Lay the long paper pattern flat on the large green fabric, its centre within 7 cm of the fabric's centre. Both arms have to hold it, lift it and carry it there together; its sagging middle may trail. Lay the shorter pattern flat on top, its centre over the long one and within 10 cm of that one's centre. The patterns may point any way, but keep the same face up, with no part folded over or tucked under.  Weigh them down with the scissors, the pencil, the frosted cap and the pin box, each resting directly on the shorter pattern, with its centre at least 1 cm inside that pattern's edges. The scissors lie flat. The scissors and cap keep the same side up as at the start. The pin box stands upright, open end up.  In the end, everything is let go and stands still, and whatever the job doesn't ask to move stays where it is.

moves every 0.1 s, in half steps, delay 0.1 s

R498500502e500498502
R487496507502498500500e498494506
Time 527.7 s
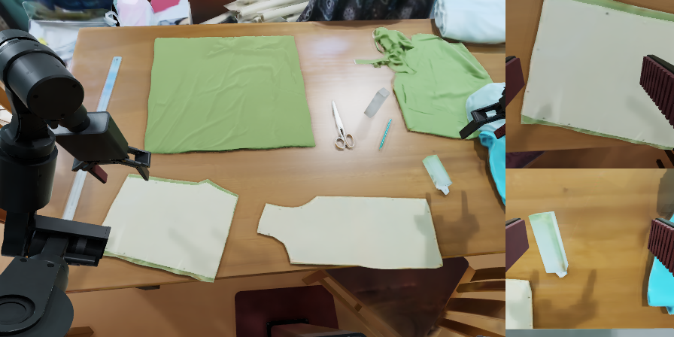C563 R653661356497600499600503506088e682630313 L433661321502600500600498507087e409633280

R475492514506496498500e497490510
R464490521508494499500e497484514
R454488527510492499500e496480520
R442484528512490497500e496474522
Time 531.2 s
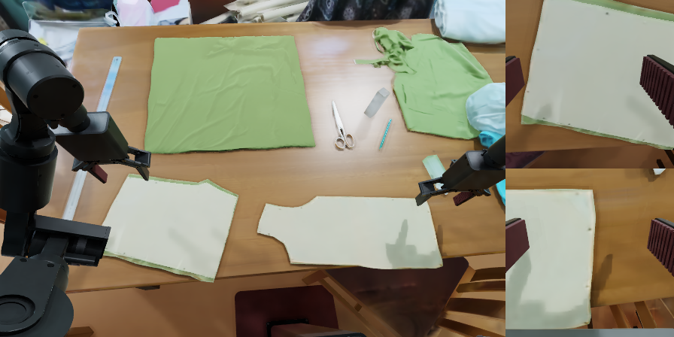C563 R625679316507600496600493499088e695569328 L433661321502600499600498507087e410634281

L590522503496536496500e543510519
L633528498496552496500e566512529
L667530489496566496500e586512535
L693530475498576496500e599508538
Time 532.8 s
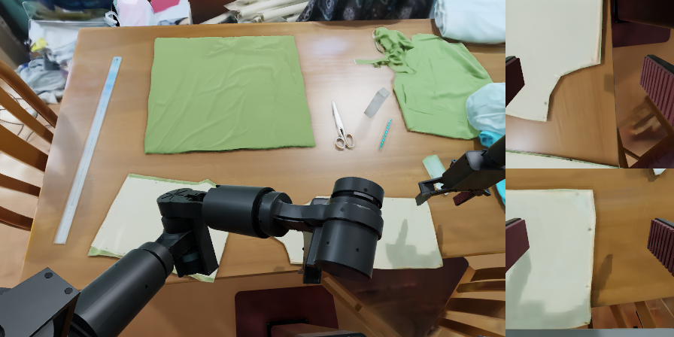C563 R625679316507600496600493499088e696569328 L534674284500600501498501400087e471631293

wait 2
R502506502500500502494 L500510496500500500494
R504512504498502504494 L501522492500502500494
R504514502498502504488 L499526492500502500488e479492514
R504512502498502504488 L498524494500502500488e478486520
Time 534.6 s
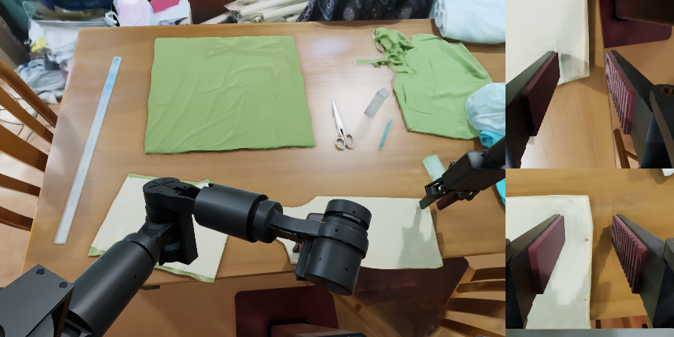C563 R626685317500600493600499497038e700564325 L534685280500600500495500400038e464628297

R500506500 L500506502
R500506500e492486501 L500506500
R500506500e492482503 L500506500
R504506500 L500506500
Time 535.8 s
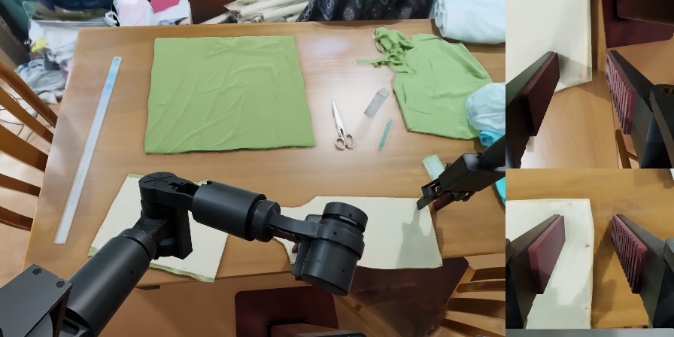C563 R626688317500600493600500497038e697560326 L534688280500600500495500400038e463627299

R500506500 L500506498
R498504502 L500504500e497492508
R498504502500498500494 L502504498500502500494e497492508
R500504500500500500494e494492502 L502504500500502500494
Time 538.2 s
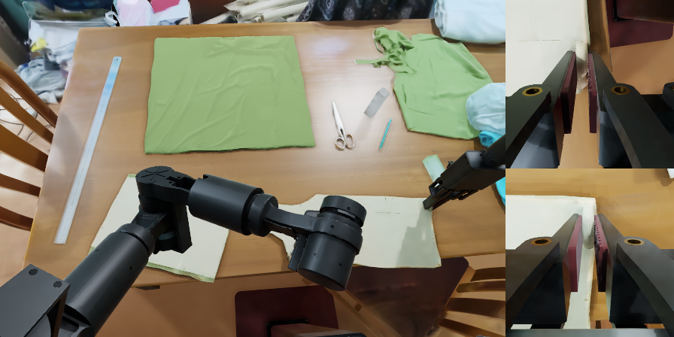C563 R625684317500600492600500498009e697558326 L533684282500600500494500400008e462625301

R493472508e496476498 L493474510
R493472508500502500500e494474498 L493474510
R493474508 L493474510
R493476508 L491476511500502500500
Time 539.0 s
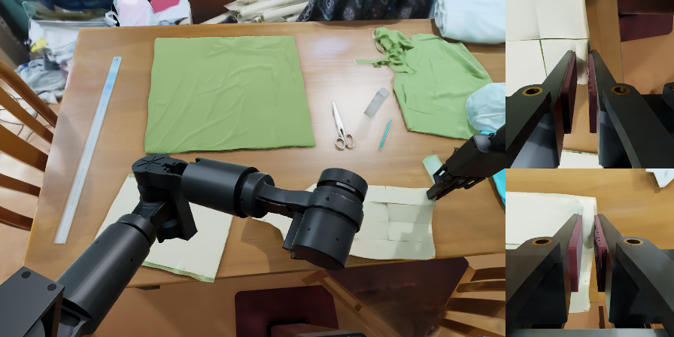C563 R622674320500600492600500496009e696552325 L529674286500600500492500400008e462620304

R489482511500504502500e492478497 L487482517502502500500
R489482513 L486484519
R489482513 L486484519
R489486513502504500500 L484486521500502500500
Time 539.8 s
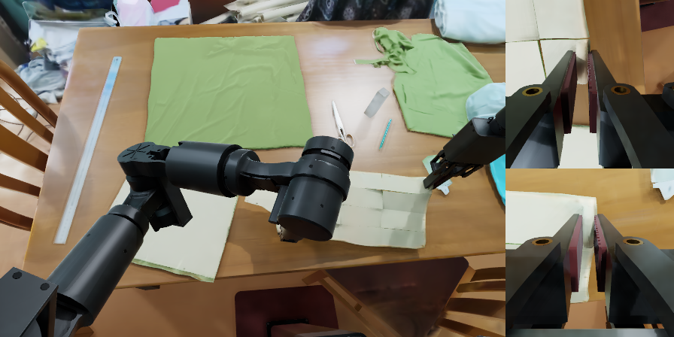C563 R617667325498600493600501493009e694548325 L524667294500600501488501401008e457617308

R487494515 L482496523e486508497
R487496515500504500500 L482496521500500500500
R487496513e486490503 L482496521502502500500
R487496513502502502500e488490501 L482498523
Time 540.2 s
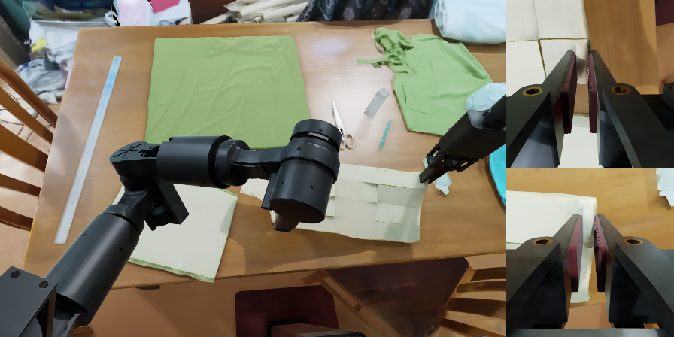C563 R615666328498600493599502490009e692548326 L520666299500600501486502401008e454616308

R487496515 L482498525500502500500
R485498515500502502500 L482498523
R485498515500504502500 L482500523500502500500
R487498515 L482500523e486506497
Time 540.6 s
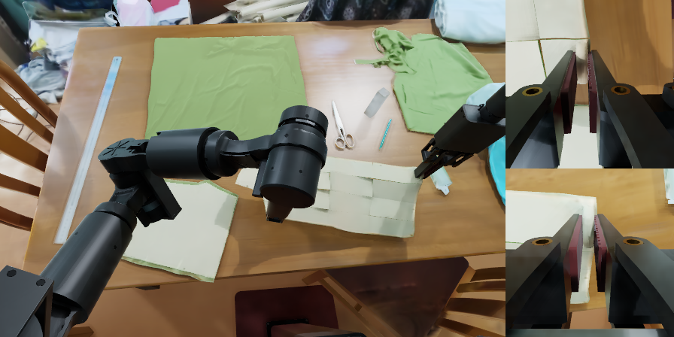C563 R612666331496600494599503489009e690548327 L517665304501600502484502401008e449616309

R485500513500504500500 L482500523e488508495
R485500513 L482502523502502502500
R487500513502502502500 L482502523
R487500515 L482500523
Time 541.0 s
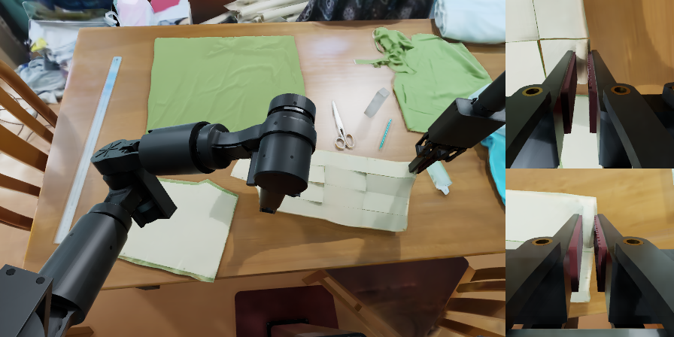C563 R609665334495600495599504486009e687548328 L514665308500600503482503402008e446616308

R485500515500502502500 L482500523500502500500
R485500513500504502500 L482500523
R485500513 L482500523500502500500
R485500513502502502500 L482502523
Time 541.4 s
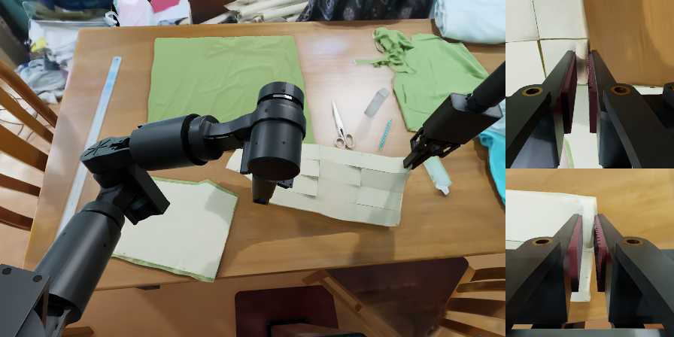C563 R606665338494600495599505484009e686549329 L510665313500600503480503402009e442615309

R485500513502504502500 L482502523502502500500
R487500515 L482500525
R487500515500502502500 L482500523e486506495
R485500513500504502500 L482500523500502500500e488506495
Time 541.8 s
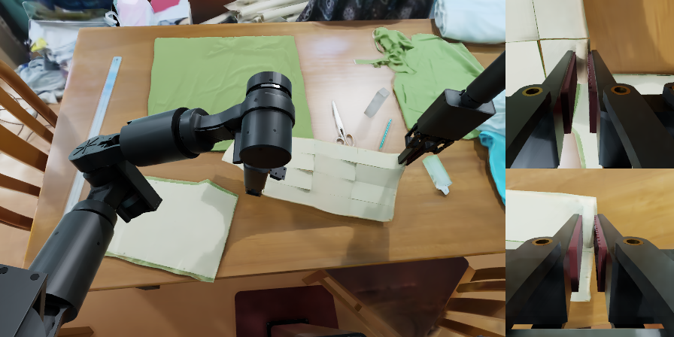C563 R603665340492600496598507483009e684549330 L507665318500600504478504402009e439614309

R485500513 L482502521
R485500515502502502500 L482500523502500500500
R485500513 L482500523502502500500
R487500513502502502500 L482500523
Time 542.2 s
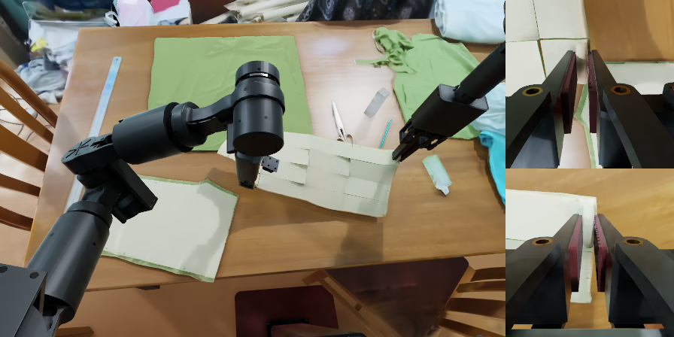C563 R600665343491600497598508481009e682550330 L503665323500600505476505403009e436615308

R485500515502504502500 L482502525500502500500
R485498515 L482502525
R485500513500502502500 L482500523502500500500
R485500513500504504500 L482500523
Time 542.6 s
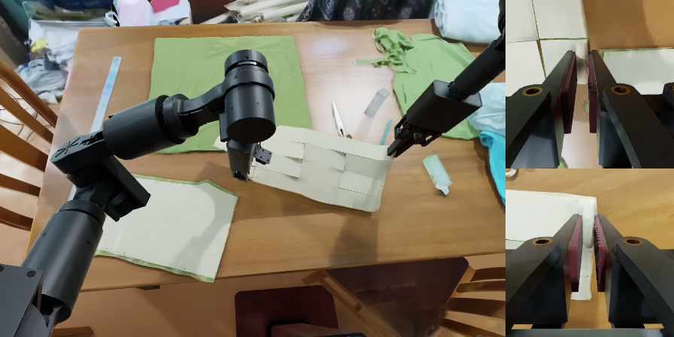C563 R597665346490599498597509479009e680551331 L500666328501600505474505403009e432613308

R485500515 L482500523502502500500
R487500515502502502500 L482500525
R485500513 L482500523500502500500
R485500513502504502500 L482500523
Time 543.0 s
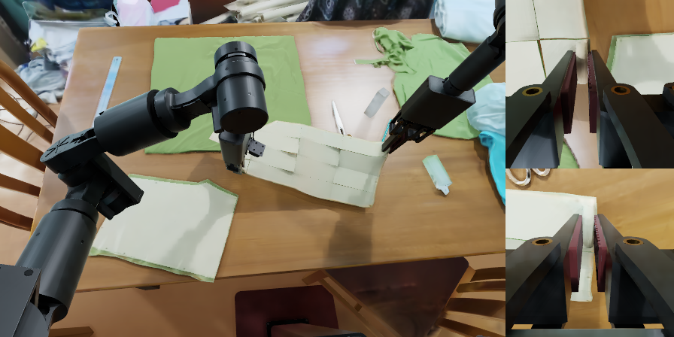C563 R594665349488599498597511477009e679552332 L496665332501600506473506404009e429612308

R485500515 L482500523502502500500
R485500513 L482502523
R485500513502502502500 L482502523500502500500
R485500513502504502500 L482500523
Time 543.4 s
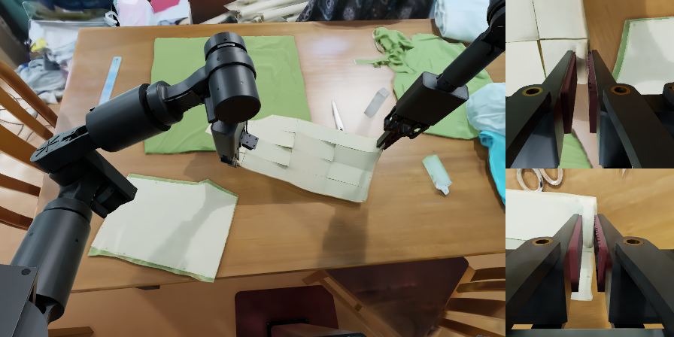C563 R591665352487599499596512475009e677552332 L494665337501600507471507405009e426611308

R485500515 L482500525502502500500
R485500515502502502500 L480500525
R485500513502504504500 L482500523
R485500513 L482500523502502500500e494502498
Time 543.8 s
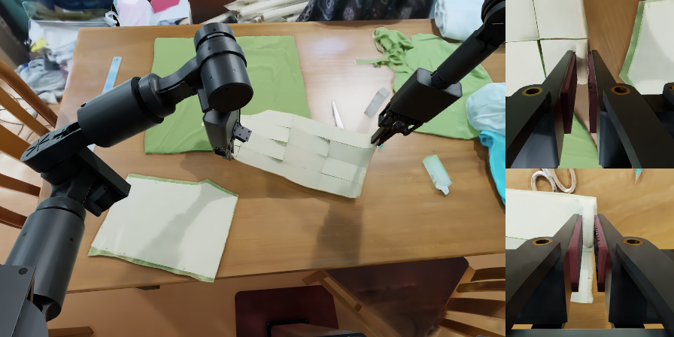C563 R588665355485599501595515473009e675553333 L490665342501600508469508405009e423610307

R485500515 L482500523
R485500513502502502500 L482502523
R485500513502504502500 L482502523500502500500
R485500513 L482500523
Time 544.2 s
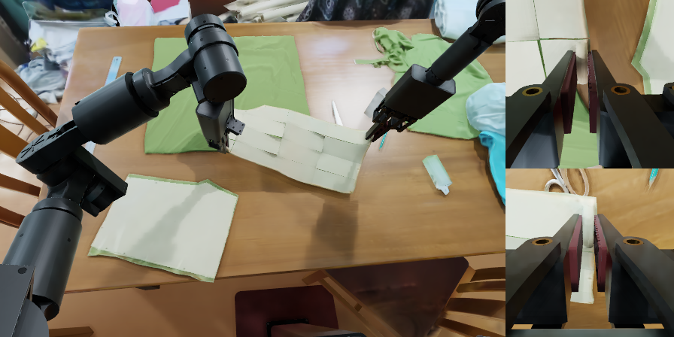C563 R584665358484599502594516471009e673554334 L486666347501600508467508406009e422610307

R485500515500504502500 L484500523502502500500
R485500515 L482500523
R485498513502502502500 L482500523500502500500
R483498513502502502500 L482500525
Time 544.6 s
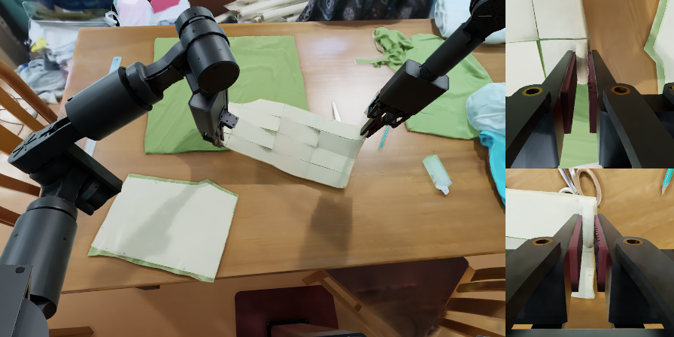C563 R581665361483598503594517469009e671555334 L483666352501600509465509407009e420609307

R485500515502502502500 L484500525502502500500
R485500515502504502500 L484498523
R485500513 L482500523
R485500513502502502500 L482500523502502500500
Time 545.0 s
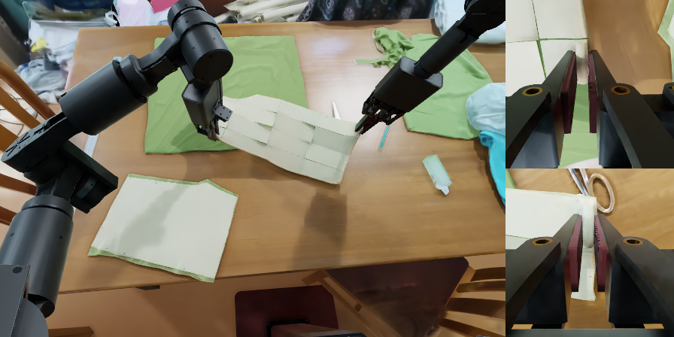C563 R578665364481598504593519468009e668556335 L479666357502600510463510407009e418607307

R485500513 L482500523
R485500515500504502500 L482500525500502500500
R483500515 L484500523
R485500513502502502500 L484500523502502500500
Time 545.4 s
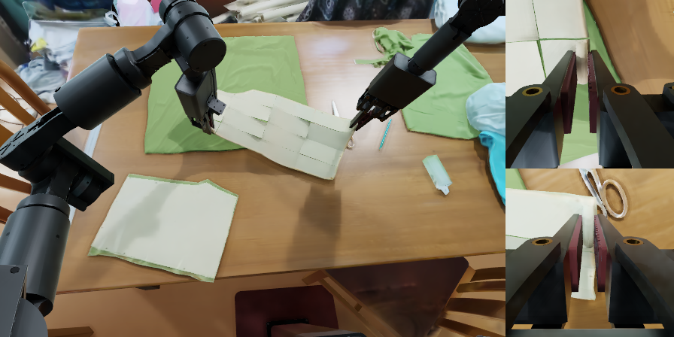C563 R575665366480598505592520466009e666557335 L476666361502599510461510408009e417606307

R485500513 L482500525
R485500513502502502500 L482500525
R483500513502504502500 L484498523500502500500
R485500513 L484498523
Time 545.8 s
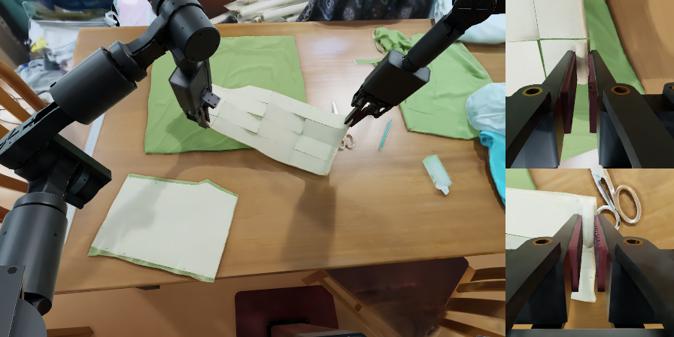C563 R572665369479598507591522465009e664557335 L473666366502599511460511409009e416605307

R485500515500504502500 L482500523502502500500
R483500515 L482500523
R483500513502502502500 L482500523500502500500
R483500513 L484500525
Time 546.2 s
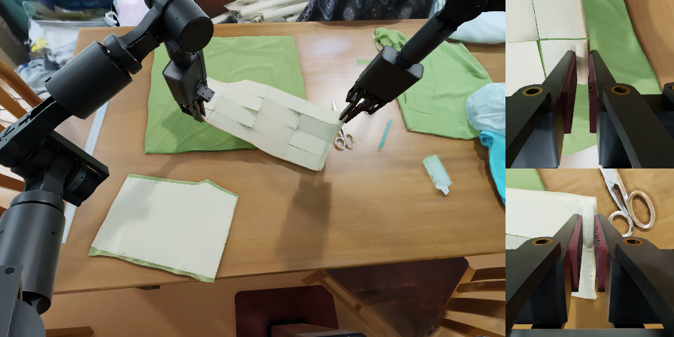C563 R569665372478597508590523463009e661559336 L470666371502599512458512410009e415604307

R485500515502504502500 L484500525502502500500
R485500515 L484500523
R485500513 L482500523
R485500513500504500500 L482498523500502500500
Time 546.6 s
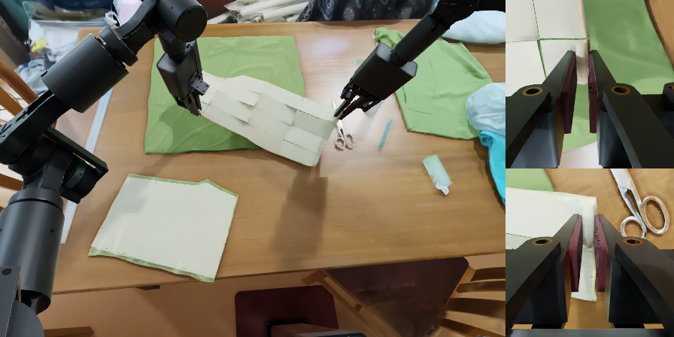C563 R565665375477597509589525461009e658560336 L466666376503599513456513411009e415602308

R483500513 L482498523
R483500515502502502500 L482500525500502500500
R485500515 L484500523
R483500513502502502500 L484500523502500498500
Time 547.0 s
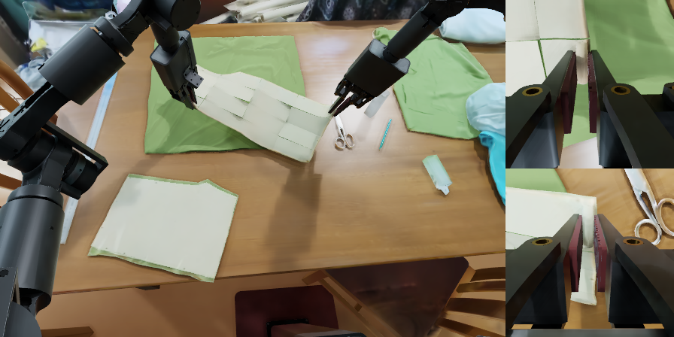C563 R562665378476597510588526460009e654561336 L463666381503599513454513412009e415600309

R483500513500504500500 L484500525502502498500
R483500513500504500500 L482502525
R483500513 L484500523500502500500
R483502513502502502500 L484500523
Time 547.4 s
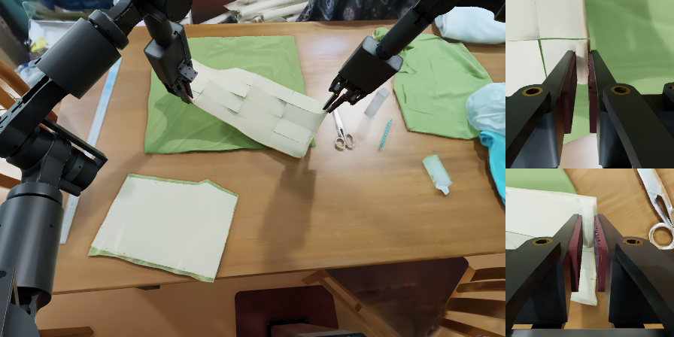C563 R558665381476596511587526458009e650562336 L459666386504599514453514413009e416599309

R483504513 L484502523500502500500
R485504513500502500500 L484504523
R485504515500504500500 L484504523502502500500
R483506513 L486506523
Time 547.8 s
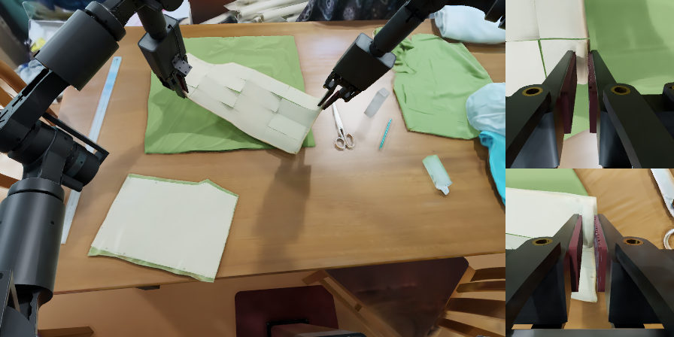C563 R555666384476596512586527456009e646563336 L456666391504599514451514414009e417597310

R483508513500502500500 L484508523
R483508513500504500500 L484508523500502500500
R483510511 L486508521
R485512511500502502500 L486510521
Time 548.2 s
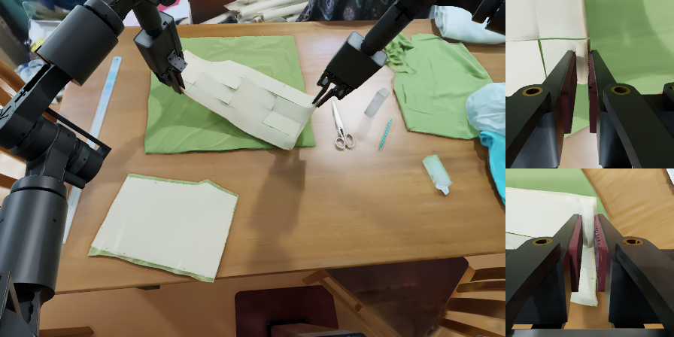C563 R551667387476596513585528455009e641565335 L453668396505599514450515415009e419596311

R487514511 L486514521500502500500
R487516513500504500500 L486514519
R485516511 L486514519
R485518509 L489518517500502500500
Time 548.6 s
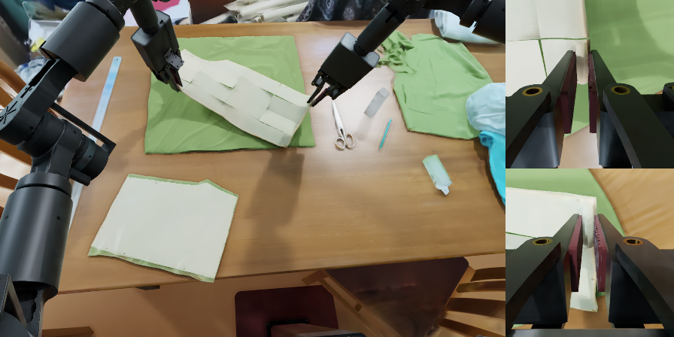C563 R549670389475596513584528453009e638568334 L450670400505599515449515416009e421595313

R489520507 L491522513
R491522507 L493522512
R493520508500502500500 L493518512
R494516504 L493514510
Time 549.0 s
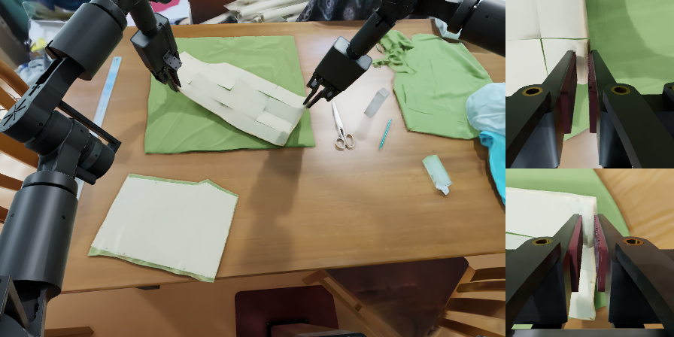C563 R547674391476596513584528453009e632571333 L448675403505599515448515416009e424595313

R494514504 L495514508
R496514504 L496514506500502500500
R496512504500502500500 L496514506
R496512504 L496512504
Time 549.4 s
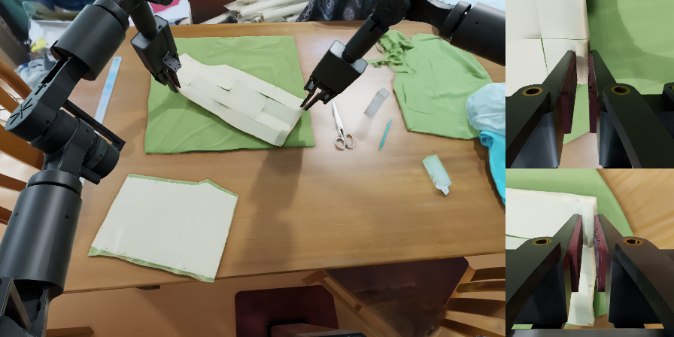C563 R546678392476596513584527453009e630573332 L447678405505599515447515417009e425596314

R496512504 L498512504
R498510502 L498510504
R498508502 L498508504
R498508504 L496508504
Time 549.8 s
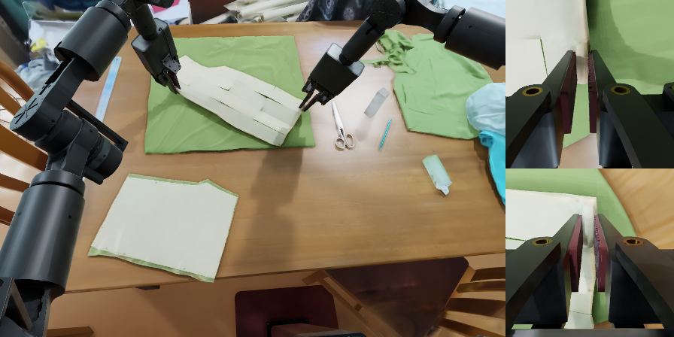C563 R545680392476596513584527452009e628575331 L447680406505599515447515417009e427596314

R498508504500502500500 L498508502
R498506502 L498506502
L498504502
R500504502 L498504502
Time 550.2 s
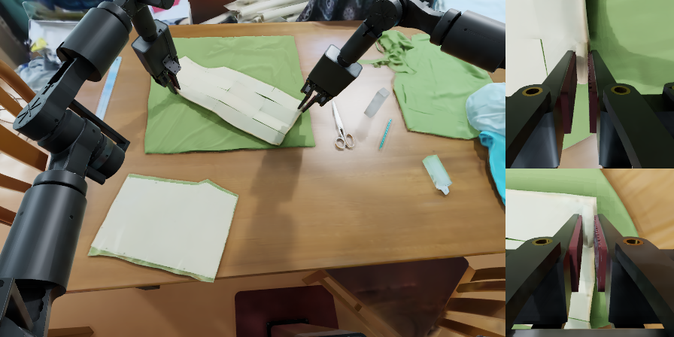C563 R544681392476596514583527452009e626576330 L446681406505599515447515417009e427596315

R500504502 L498504502
R498504502 L498506502
R500504502 L498506502
R500504502 L498504502
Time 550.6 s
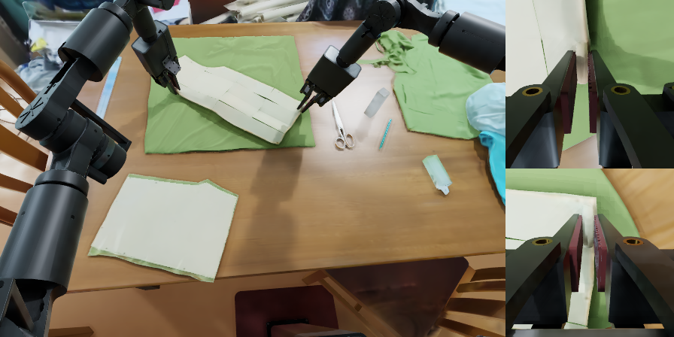C563 R544682393476596514583527452009e625577330 L446682407505599515447515417009e428596315

R500504502 L498504502
R498504502 L500504502
R500504502500502500500 L498504502
R500504502 L498504502500502502500
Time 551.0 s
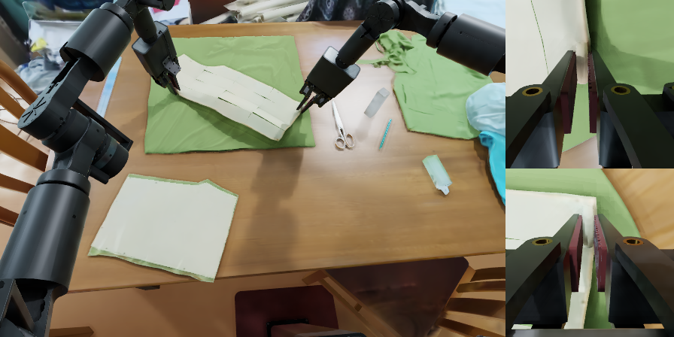C563 R544683393476596514583527452009e625577330 L446683407505599515447515417009e429596315

R500504502 L498504502
R500506502 L498504502
R500504502 L498506502
R498502502
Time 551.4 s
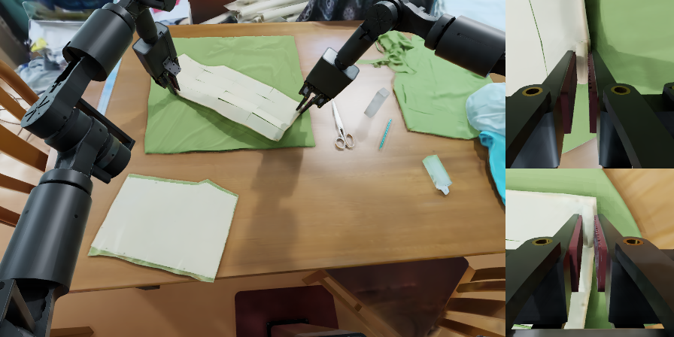C563 R544684393476596514583527452009e624578329 L445684408505599514446515417009e430596315

hold
hold
hold
hold
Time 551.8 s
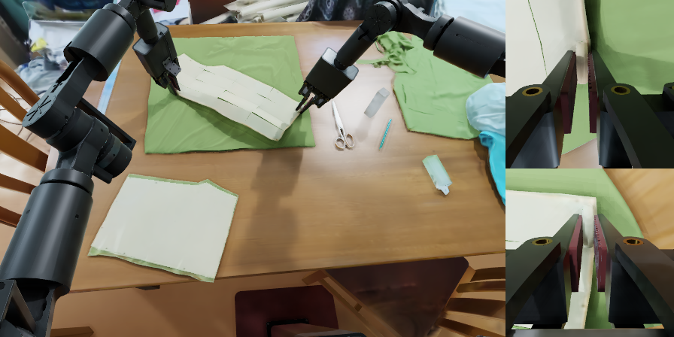C563 R543684393476596514583527452009e623578329 L445684408505599514446515417009e431596315

R500500502500502502526 L500500500500500500526
R502500500500502500526 L500500500500500500526
R502500500500498500519 L500500498500500500520
hold
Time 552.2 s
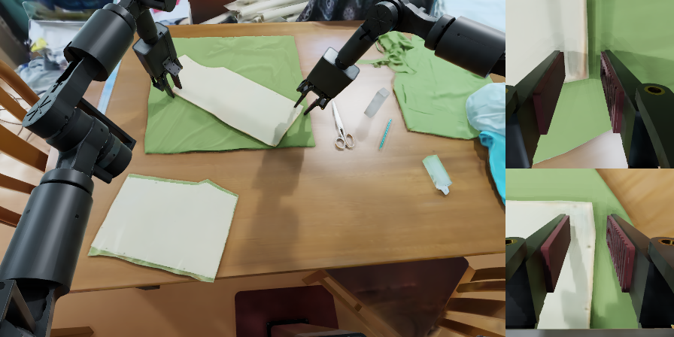C563 R544684394476596514582528450031e624578329 L445684408505599514446515417031e431596315

hold
hold
hold
R500488498500500500507 L500488500500500500507
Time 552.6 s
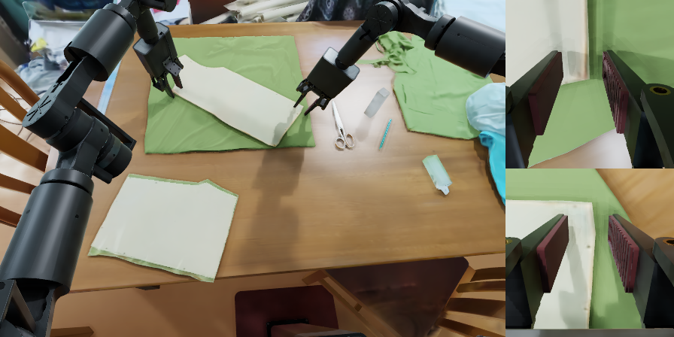C563 R544684394476596514583528451033e624578329 L445684408505599515446515417033e431596315

R502476498500500500507 L500476498500500500507
R502470498500500500506 L498472498500500500505
R504470500 L498470500
R504472500 L498470500
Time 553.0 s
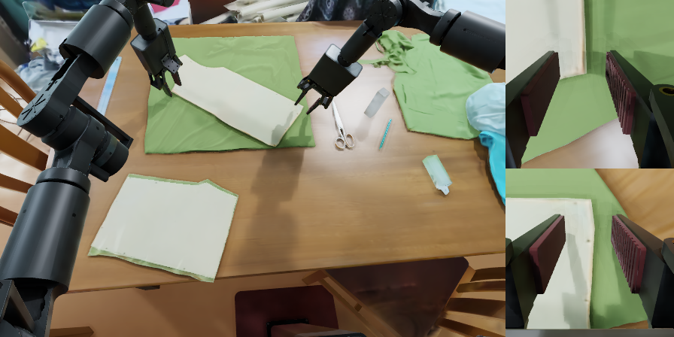C563 R545681393476596514582527450038e626576330 L445681407504599514446514417038e429595315

R504470500 L500470500
R500482498 L500482500
R500494500 L500494500
hold
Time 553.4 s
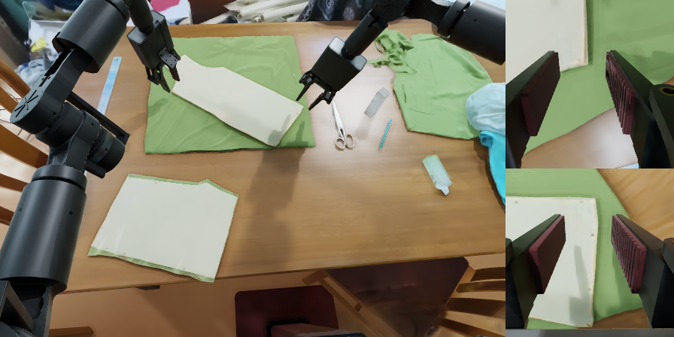C563 R545676393476596514582528450038e628573331 L444676407504599514446514417038e428593316

hold
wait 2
L500498496498498498500e498500500
L501496484496492498500e488504495
L500492470496484498500e473510490
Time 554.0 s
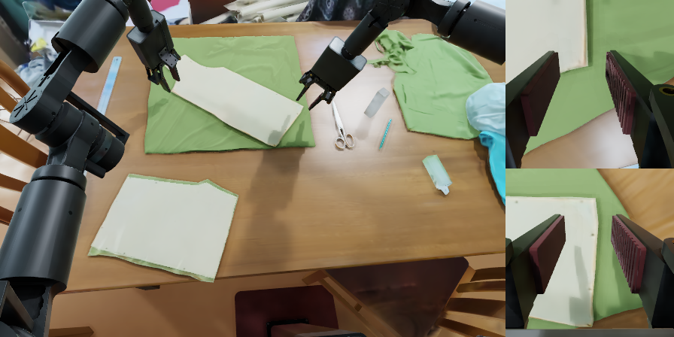C563 R545676393476596514582528450038e628573331 L445675406504599513447514416038e427593315

L497486456494480498500e459514483
L489484441492476499500e454516478
L483478434494472502500e448518474
L477472430494470504500e446516472
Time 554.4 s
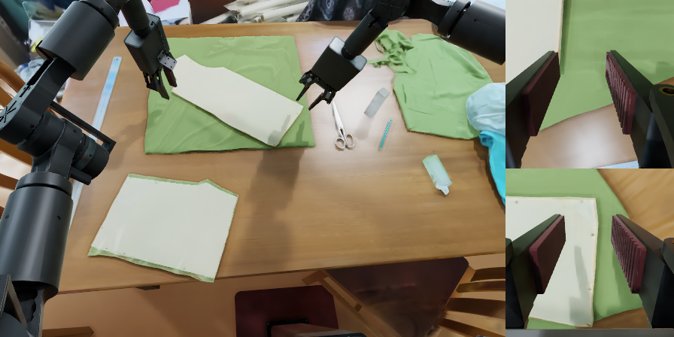C563 R545676393476596514582528450038e628573331 L444672396504599509464510407038e419596312

L470470425496468506500e446514470
L467468429498470506500e446512468
L465470433500474506500e452510470
L466472443501476508500e460506473
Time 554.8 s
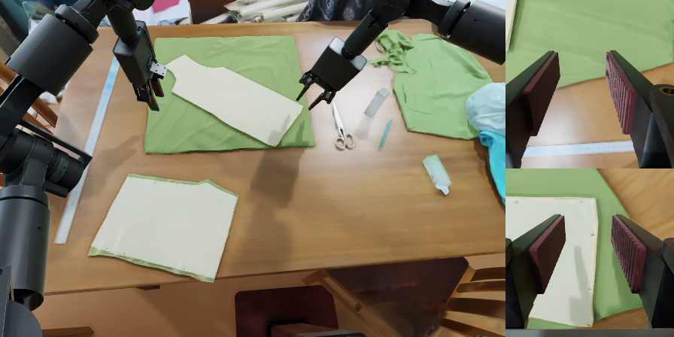C563 R545676393476596514582528450038e628573331 L439665381499600507488507401038e409598306

L473478456502484506500e471502480
L484486475500492504500e483502489
L493494489e494500496
L500498498
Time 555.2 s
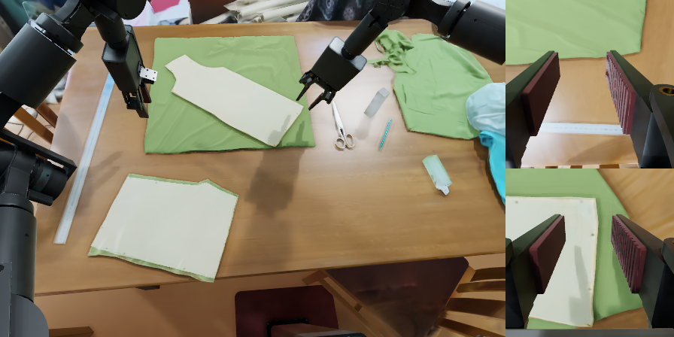C563 R545676393476596514582528450038e628573331 L434662373494600506499506400038e403599302

hold
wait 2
L498504496500498500500e496504496
L497516482498492498500e489514487
L497532460496484494500e482526475
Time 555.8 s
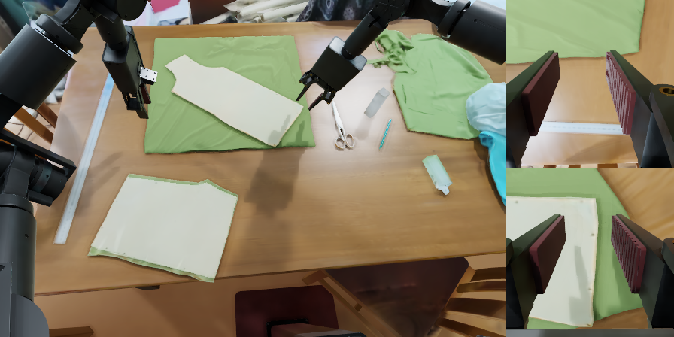C563 R545676393476596514582528450038e628573331 L434662372494600506501506400038e403600301

L495546439493478491500e473538462
L490554421491472491500e468544449
L485556407489464491500e463548437
L478556394487458491500e458548425
